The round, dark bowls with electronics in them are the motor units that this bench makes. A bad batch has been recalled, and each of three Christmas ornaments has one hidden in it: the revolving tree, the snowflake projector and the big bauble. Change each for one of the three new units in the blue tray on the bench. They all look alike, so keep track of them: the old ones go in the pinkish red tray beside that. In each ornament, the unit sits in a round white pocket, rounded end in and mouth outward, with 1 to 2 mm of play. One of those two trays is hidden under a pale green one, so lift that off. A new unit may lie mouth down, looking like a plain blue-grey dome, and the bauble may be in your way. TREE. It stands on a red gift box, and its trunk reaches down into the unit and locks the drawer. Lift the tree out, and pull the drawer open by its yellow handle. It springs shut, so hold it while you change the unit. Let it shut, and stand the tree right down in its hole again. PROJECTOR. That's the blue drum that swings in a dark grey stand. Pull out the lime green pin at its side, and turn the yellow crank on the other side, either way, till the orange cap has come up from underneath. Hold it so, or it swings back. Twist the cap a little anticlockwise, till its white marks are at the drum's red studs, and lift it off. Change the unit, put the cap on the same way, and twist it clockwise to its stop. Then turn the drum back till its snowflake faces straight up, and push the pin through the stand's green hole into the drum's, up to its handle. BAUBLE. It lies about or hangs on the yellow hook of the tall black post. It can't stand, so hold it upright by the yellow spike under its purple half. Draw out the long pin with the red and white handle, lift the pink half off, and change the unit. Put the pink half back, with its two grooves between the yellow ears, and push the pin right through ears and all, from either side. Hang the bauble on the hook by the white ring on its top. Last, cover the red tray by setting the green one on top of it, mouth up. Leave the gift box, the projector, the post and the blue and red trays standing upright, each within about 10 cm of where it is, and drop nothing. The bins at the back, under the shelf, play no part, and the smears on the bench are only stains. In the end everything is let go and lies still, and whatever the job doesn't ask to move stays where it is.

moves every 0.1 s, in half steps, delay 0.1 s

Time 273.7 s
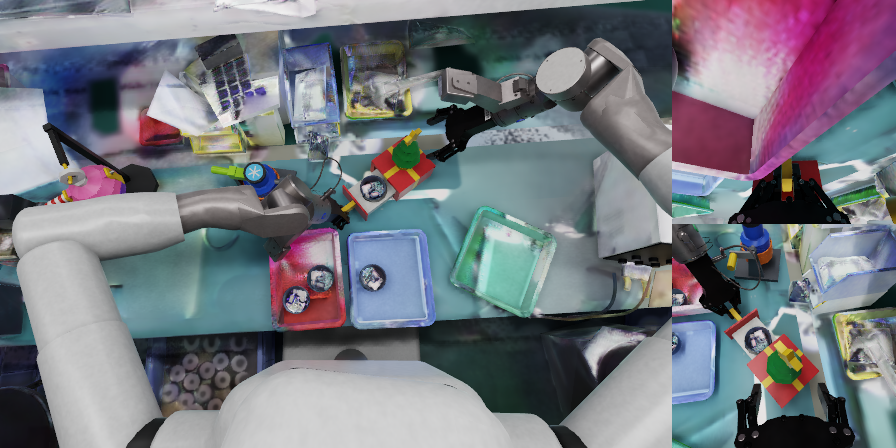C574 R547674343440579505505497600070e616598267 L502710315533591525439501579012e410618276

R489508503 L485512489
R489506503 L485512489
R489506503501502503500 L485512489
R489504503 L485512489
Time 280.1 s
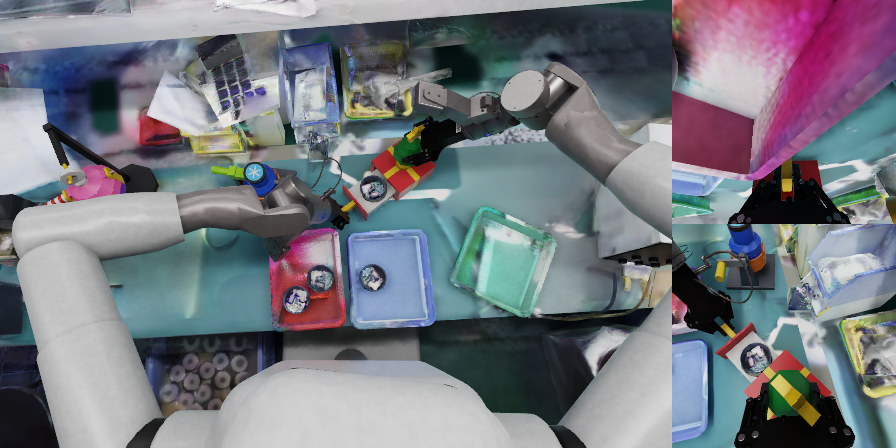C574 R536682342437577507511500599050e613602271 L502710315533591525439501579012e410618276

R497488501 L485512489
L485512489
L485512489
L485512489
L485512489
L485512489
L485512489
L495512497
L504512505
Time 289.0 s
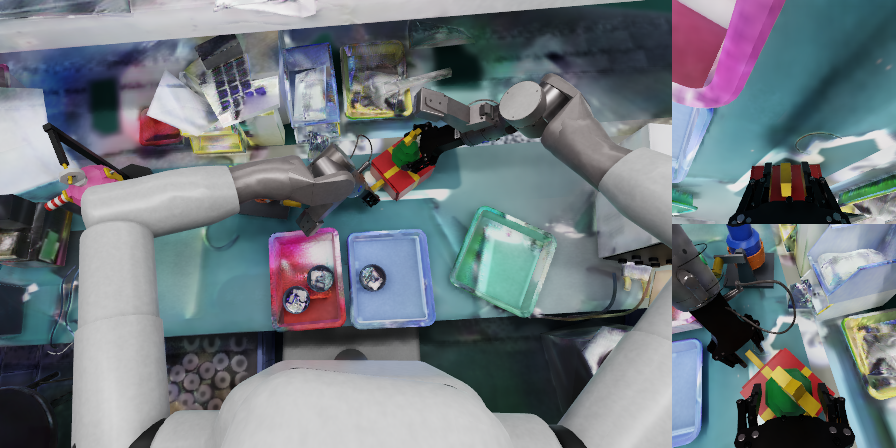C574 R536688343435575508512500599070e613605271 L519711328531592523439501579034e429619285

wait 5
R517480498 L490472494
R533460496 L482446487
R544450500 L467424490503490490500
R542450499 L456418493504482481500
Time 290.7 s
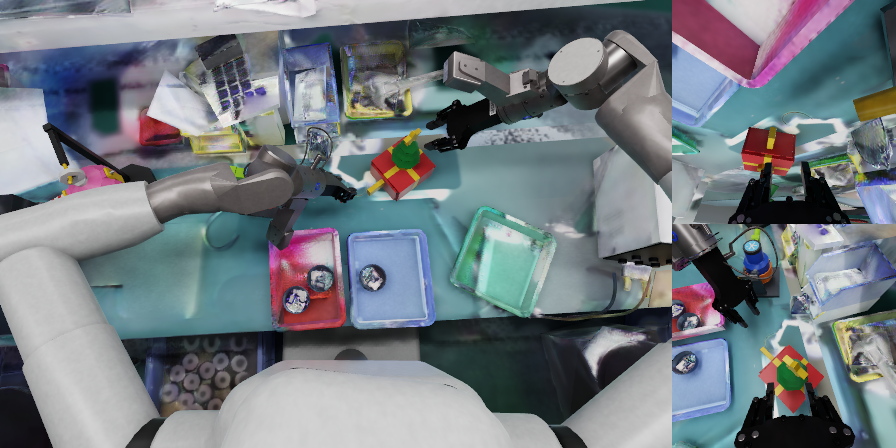C574 R544664339436577506512502599037e619595264 L504691324541586529426513567034e405614273

R496484500
R496484500
R497486498
R497488498
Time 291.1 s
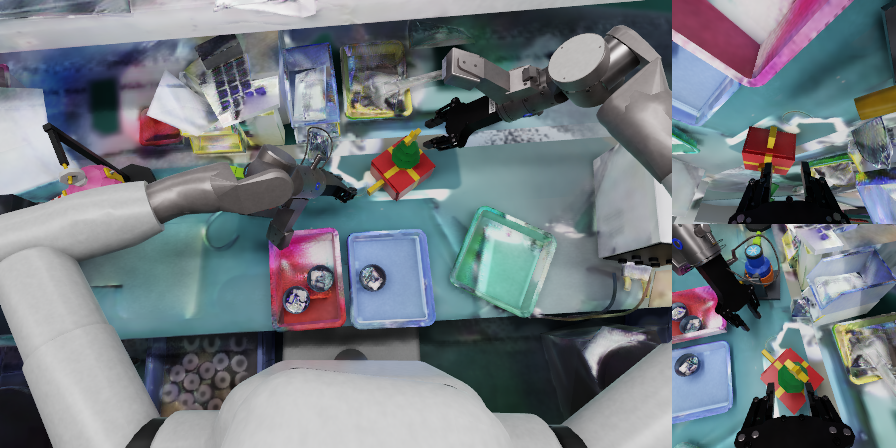C574 R543662339436577506511502599037e619594263 L504690324542586530427513567034e405614273

R497490498498500499500
R497490498
R496490500
R497490501
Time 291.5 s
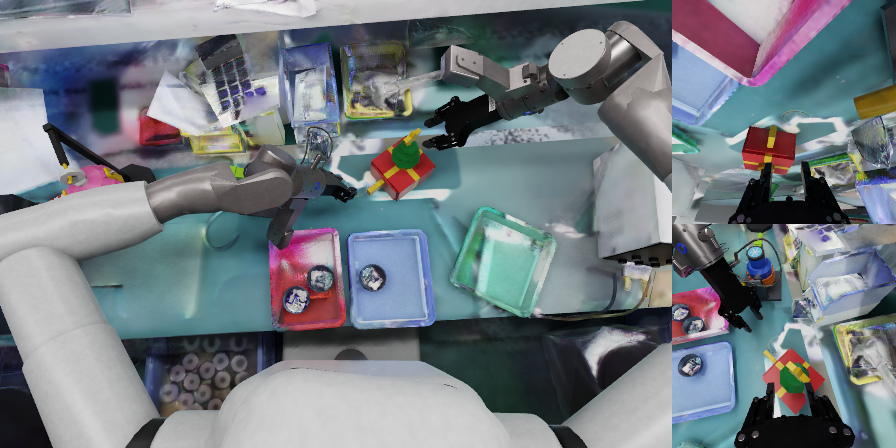C574 R543660338437577505511502599037e619594263 L504690324542586530427513567034e405614273

R496490500
R496490500
R495490497
R495490497
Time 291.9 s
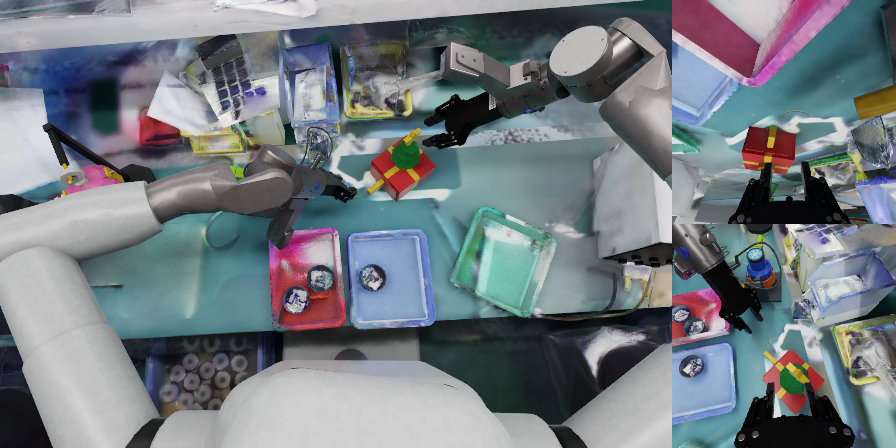C574 R542659338437577505511502599037e619593263 L504690324542586530427513567034e405614273

R497490498
R498490499
R498490499
R497492501
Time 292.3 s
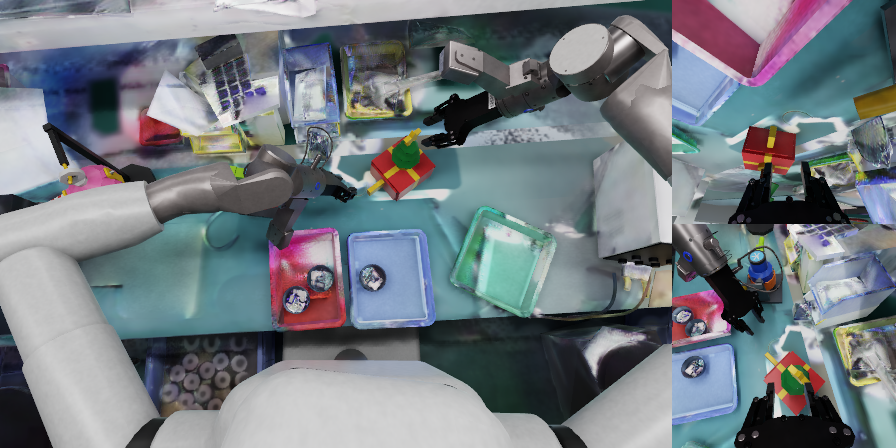C574 R542658338437577505511502599037e619593263 L504690324542586530427513567034e405614273

R497496501
R500498500
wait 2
L500500496499498497500e497500498
L503502483491494488500e487502490
L506502466482486476500e474504478
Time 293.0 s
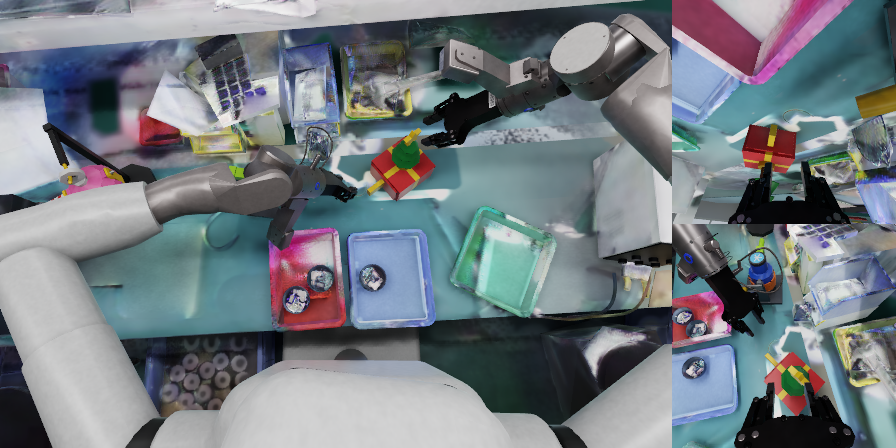C574 R541657338437577505511502599037e619592263 L505690323544585529426515566034e404614272

L506500457474478464500e462506466
L507492453469472454500e453508454
L499478462467464446500e445508443
L487464479467456441500e442504432
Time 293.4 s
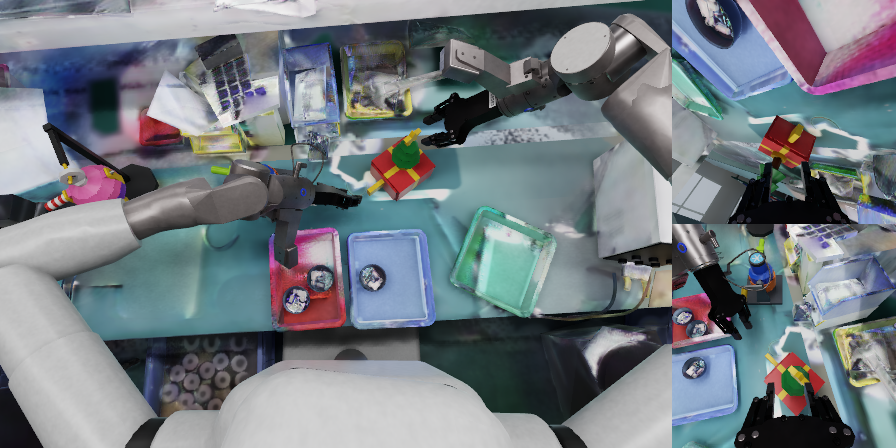C574 R541657338437577505511502599037e619592263 L508686316564573524426549547034e396614265

L468452500469446438500e443502423
L443446522473438438500e444498414
L411450538480430442500e449494408
L379458550486426448500e454490404
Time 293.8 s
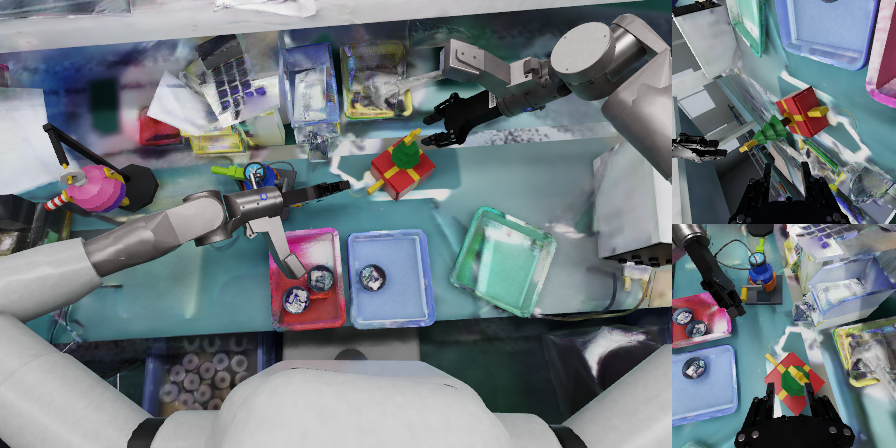C574 R541657338437577505511502599037e619592263 L500674319579545543448585507034e385614249

L350470547488422456500e464486403
L326482540491422467500e472482405
L320494520495426476500e479480409
L321502505497430485500e487480419
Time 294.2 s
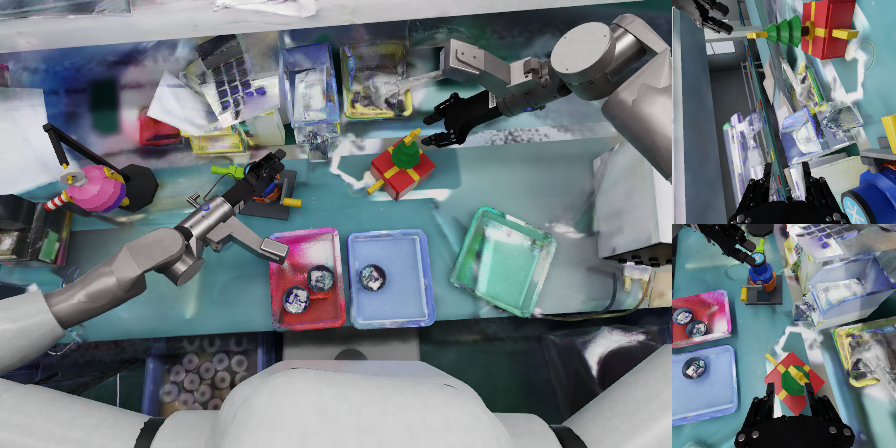C574 R541657338437577505511502599037e619592263 L468666330554526580480596482034e378611230

L339510487496438491500e492480430
L365510477496450495500e495482444
L401510475497464498500e499486458
L443508483497480501500e500492477
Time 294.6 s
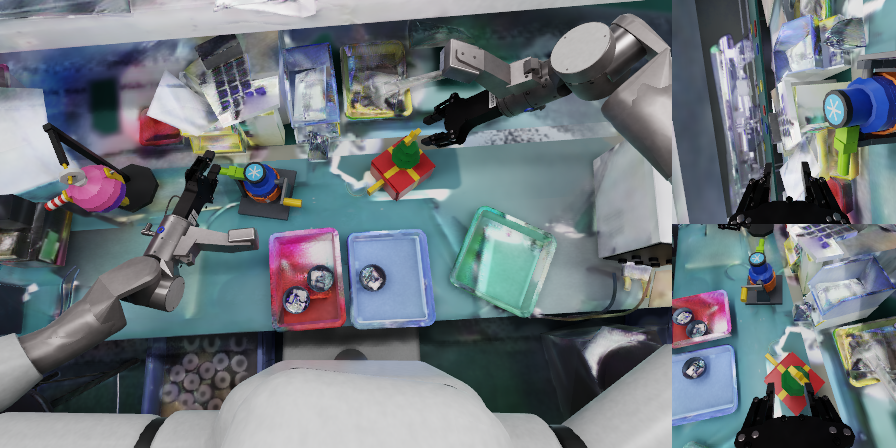C574 R541657338437577505511502599037e619592263 L437666328518524595496597476034e376608217

L480508491497494501500e501498491
L497504498
hold
hold
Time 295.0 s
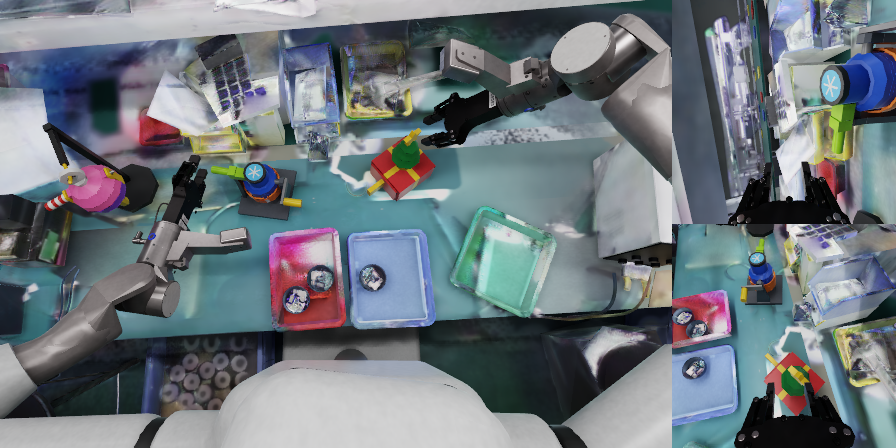C574 R541657338437577505511502599037e619592263 L432667327513525596497597475034e376607215

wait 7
L499526502e500508521
L498580503e503528559
L500626500e508548586
L502616492e511544573
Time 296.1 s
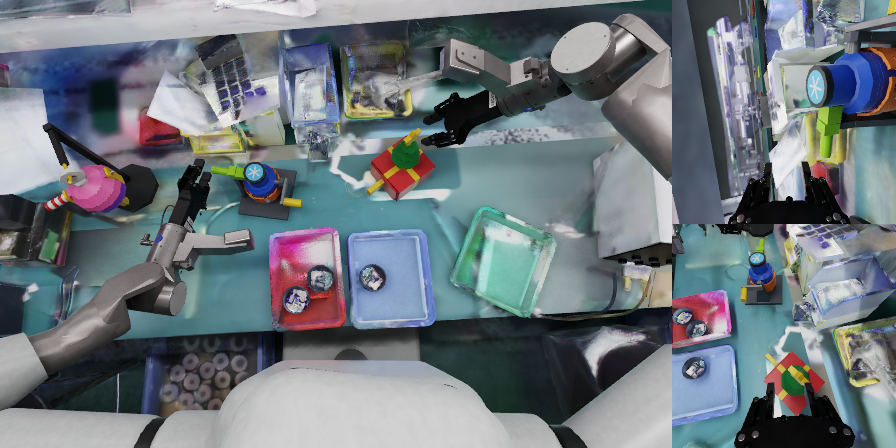C574 R541657338437577505511502599037e619592263 L432676328513524596498597476034e377610220

L503560490e508524535
L500516496
hold
hold
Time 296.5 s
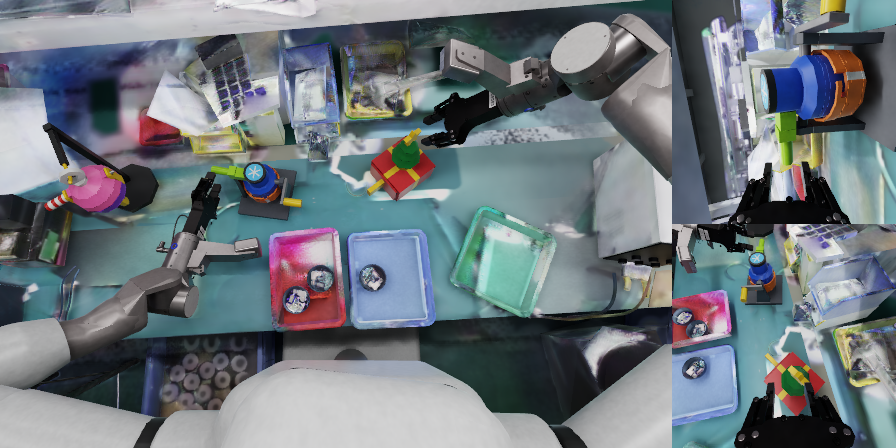C574 R541657338437577505511502599037e618592264 L432687327513526596497597475034e378614228

hold
R485504503498500499500e491500511
R444522505495502497500e472502532
R389546500493502496500e446508557
R345572484490500494500e420516574
R320592460486498492500e400528581
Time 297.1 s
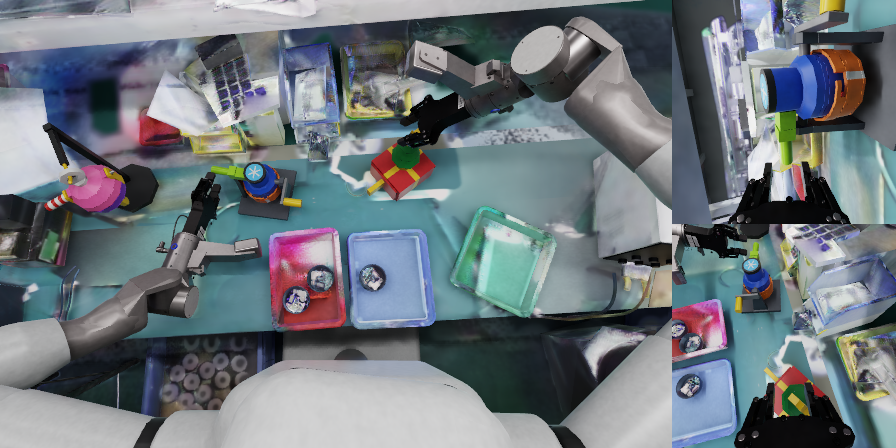C574 R527663339438578505515506599037e611594270 L432687327513526596497597475034e378614228

R310604433484496488500e386538577
R319602409483494485500e382546563
R342590397486492487500e391546548
R380568405489492491500e413540530
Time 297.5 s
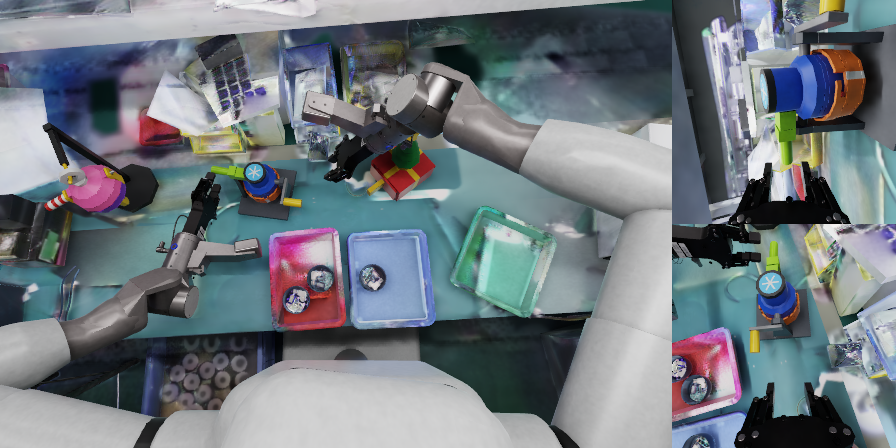C574 R491682327445584497515514598037e591600284 L432687327513526596497597475034e378614228

R428542433492494493500e444526516
R469518470e475512507
R492504493
hold
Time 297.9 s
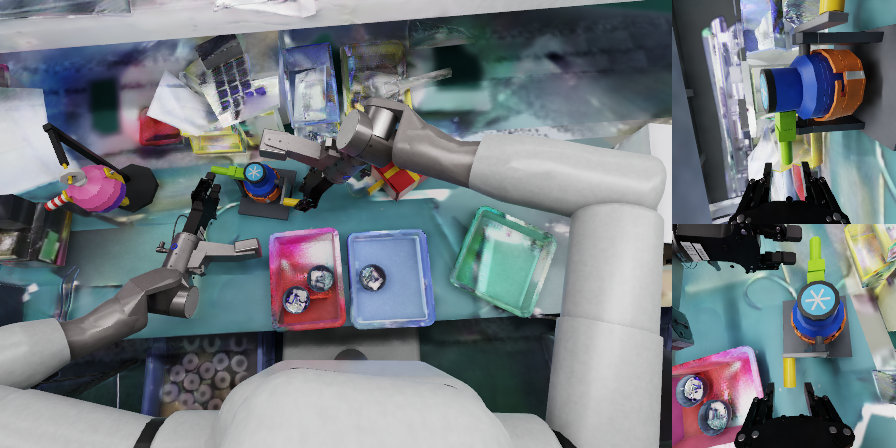C574 R479689316449585491513518598037e580605287 L432687327513526596497597475034e378614228

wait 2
R494506499 L501502505
R492512498 L503504511
R490514497 L504504514
R492510498 L503504511501500498500
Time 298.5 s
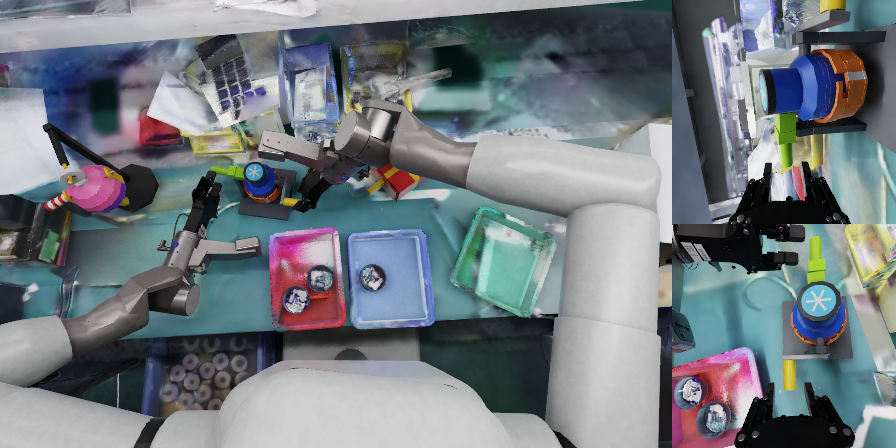C574 R478690316449585491513518597037e579606288 L432687328513525596497597475034e378615229

R494510499 L501504510
R494510499 L504504509
R496512500 L504504509
R496512500 L502502508
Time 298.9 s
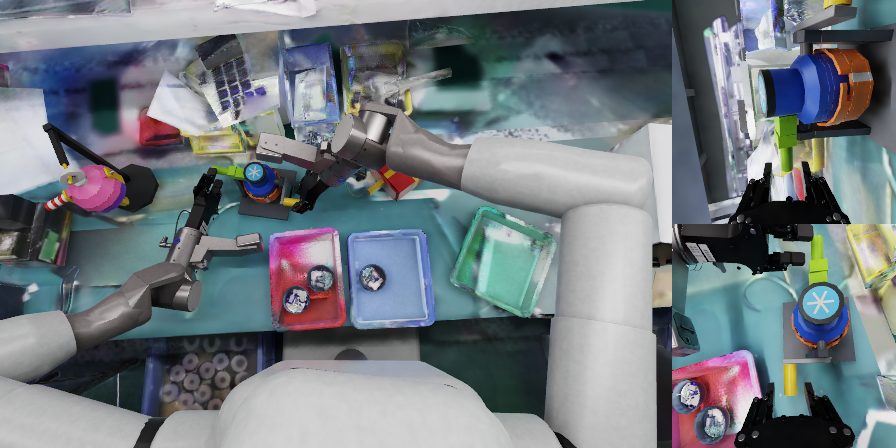C574 R476692315449585491513518597037e578607288 L432688330513525596497597476035e379616231

R496510500 L502502508
R496510500 L502502508
R496508500 L502502508
R497508498 L502502508
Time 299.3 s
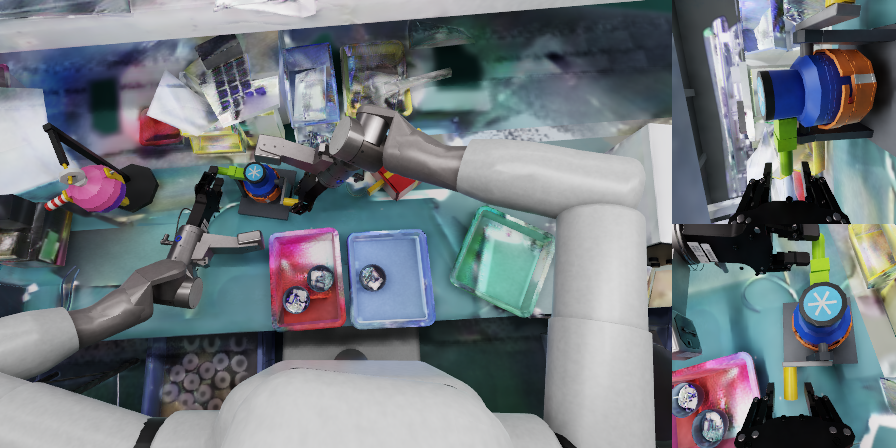C574 R475693315449585491513518597037e577608288 L432688331513525596497597475035e379616232

R497508498 L502502508
R496510500 L502500508
R497510501 L502502508
R497508501 L502502508
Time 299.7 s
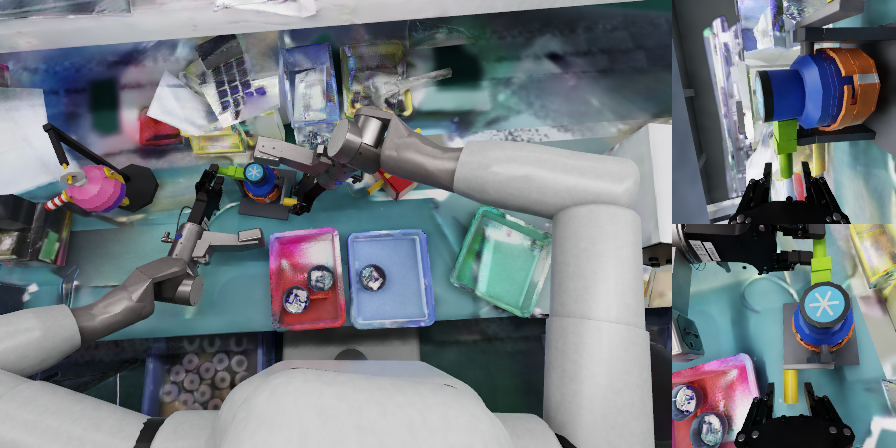C574 R475694315449585491513518597037e576608288 L433689333513525596497597475035e379617233

R496508500 L502502508
R497508498 L502500508
R497510498 L504500509
R498506499 L503500506
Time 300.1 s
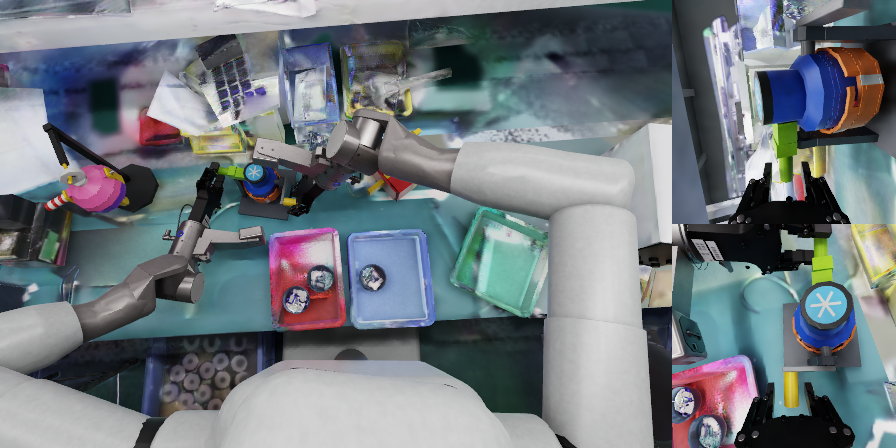C574 R474695315449585491513518597037e575609288 L433689334513525596497597475035e379617234

R500504500500500500464 L502500504500500500465
R500502500500500500464 L502500501500500500465
R500502500500500500477 L500500500500500500478
R499502497500500500483 L500500500500500500485
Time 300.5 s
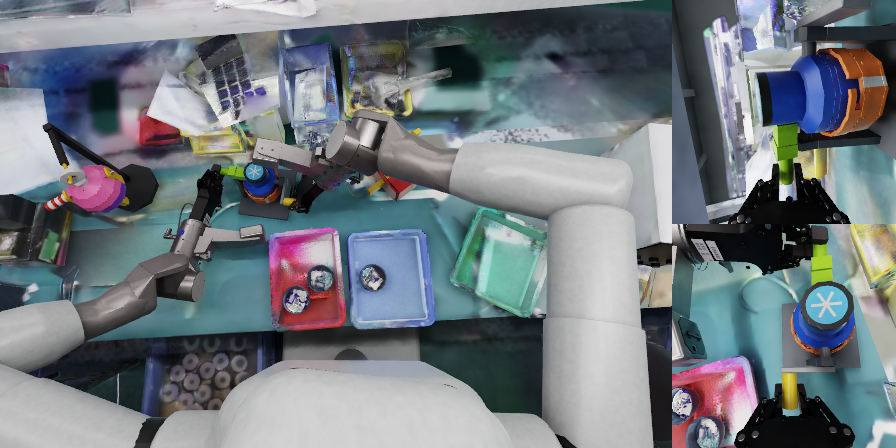C574 R474696315448585492513518597018e575610288 L433689334513525596497597476016e380617234

R499502497500500500483 L500500500500500500485
R499502497500500500483 L500500500500500500485
hold
hold
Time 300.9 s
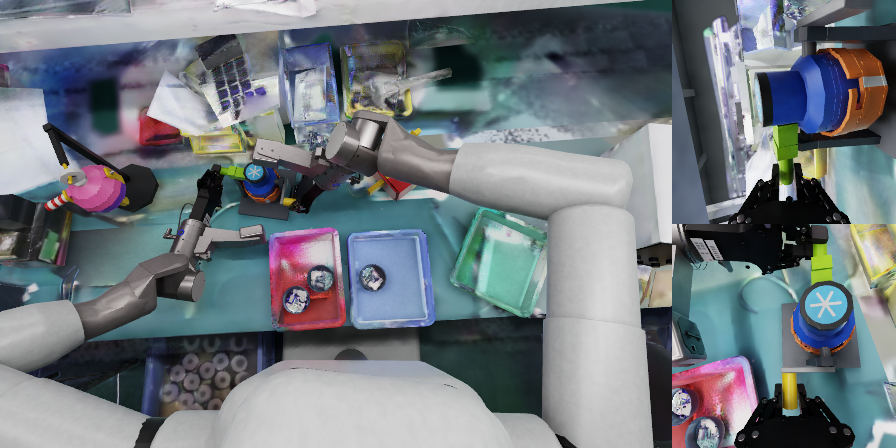C574 R474696315449585492514517598018e575610288 L433689334513525596497597476016e380617234

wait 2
L489500503
L476500505
L467500504
L467500504
L468500503
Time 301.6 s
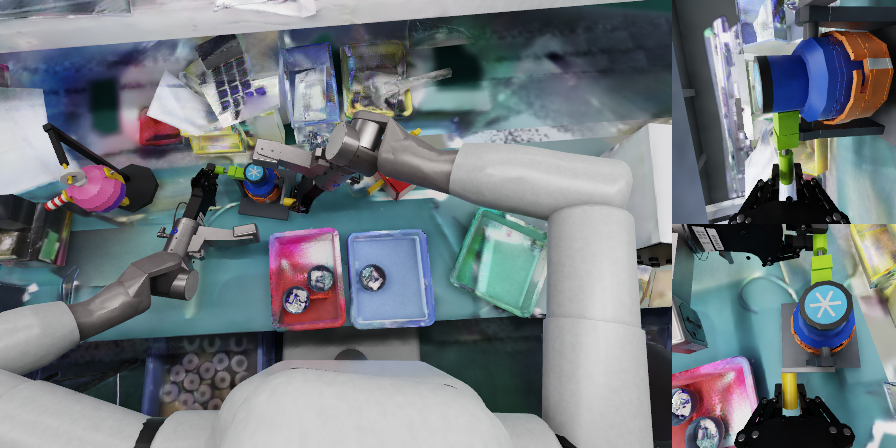C574 R474696315449585492514517598018e575610288 L429689335513524596497597476016e379616233

L467500504
L467500504
L468500503
L469504501489504507490
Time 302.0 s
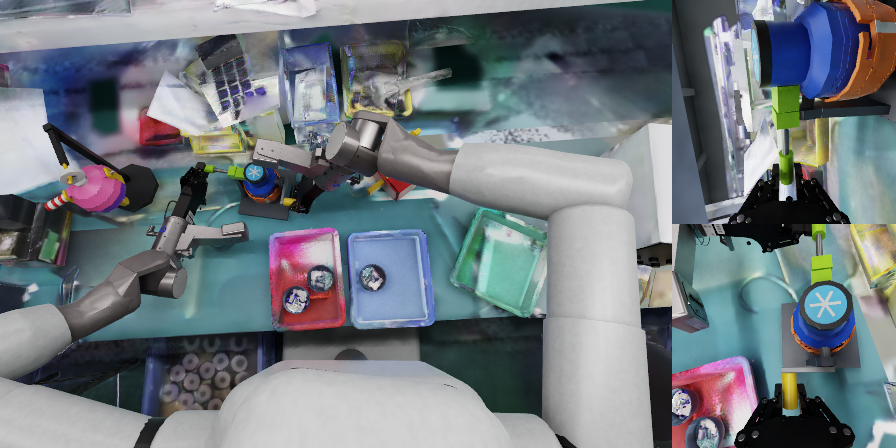C574 R474696315449585492514517598018e575610288 L423689336513524596497597476016e378615230

L469508498480508514490
L472498500484506512490
L483500497480508514490
L491502492474514517490
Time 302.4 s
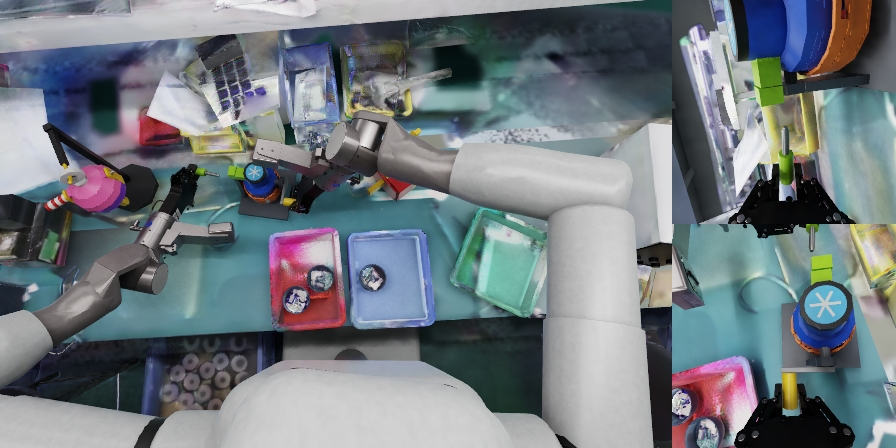C574 R474696315449585492514517598018e575610288 L418692335515538591487592463016e377611225

L492500493473514519490
L492500493475514520490
L501502491475514520490
L500504488473514519490
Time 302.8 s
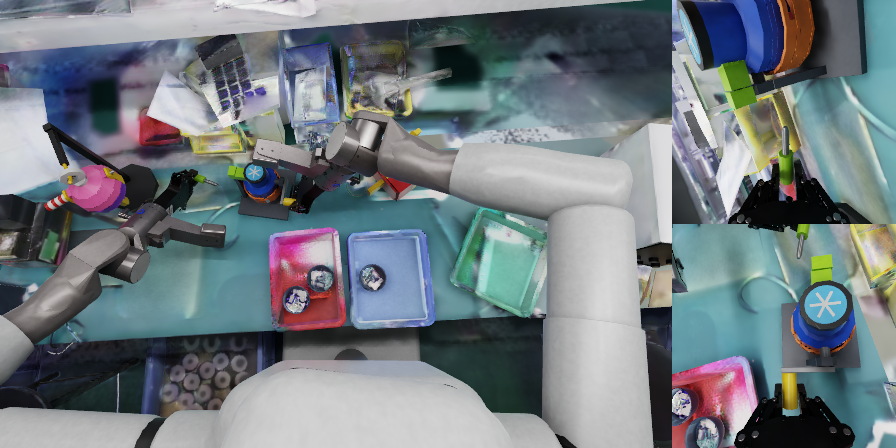C574 R474696315449585492514517598018e575610288 L417694332517559579470579447016e376608220

L504504489473514519490
L502506489472514521490
L508508491472516521490
L507508492473516519490
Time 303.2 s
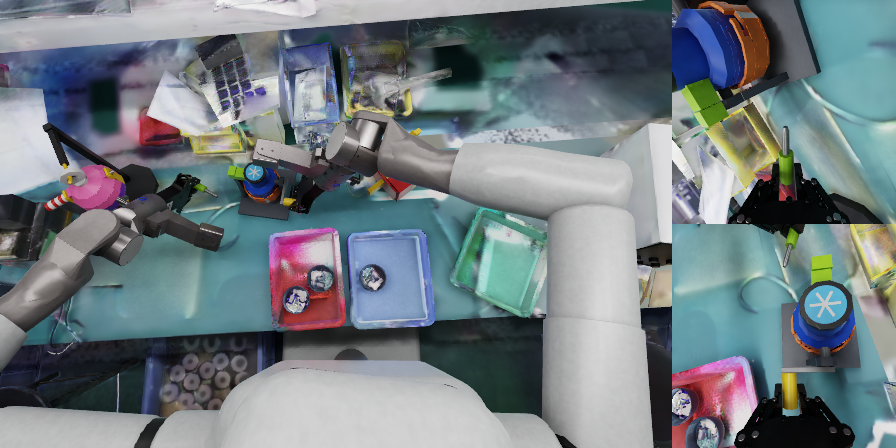C574 R474696315449585492514517598018e575610288 L417697328515576563456563436016e376608221

L505508491473516519490
L505510491472516521490
L505512491472514521490
L508514491473514519490
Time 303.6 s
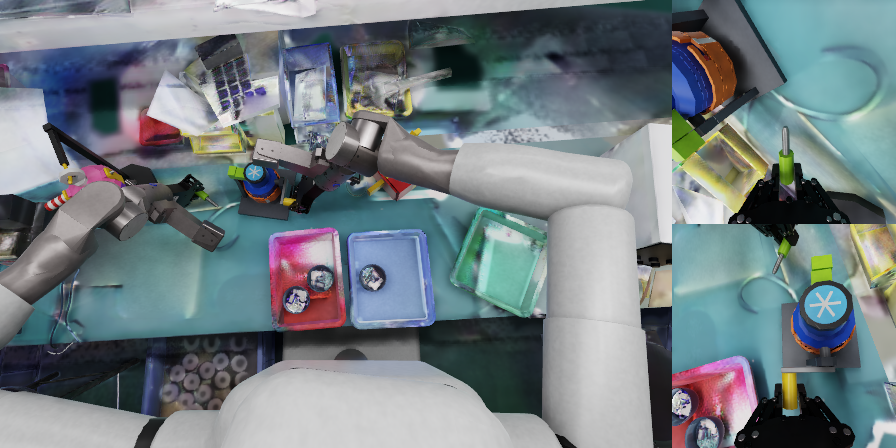C574 R474696315449585492514517598018e575610288 L418701325508591541439537430016e378608230

L505516491473516519490
L504516493473514519490
L504510498483508513490
L503512499491506508490
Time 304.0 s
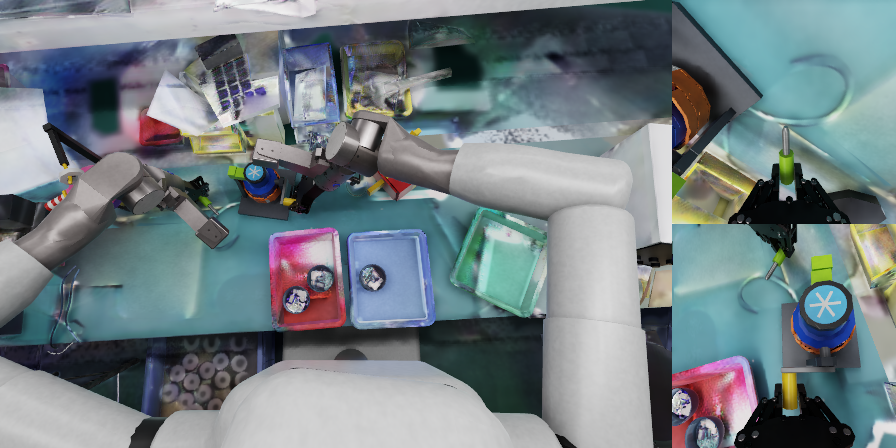C574 R474696315449585492514517598018e575610288 L419704322499597523429515431016e381609242

L500518496489506507490
L500518496489506507490
L500518496489506507490
L499518495489504507490
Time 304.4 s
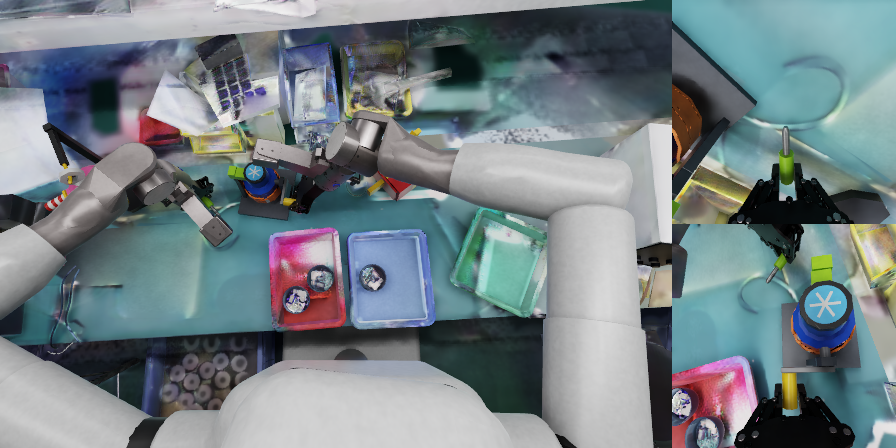C574 R474696315449585492514517598018e575610288 L419707322494599516425506434016e383609247

L500514496490504506490
L500512496496502502490
L499512497
L500514496
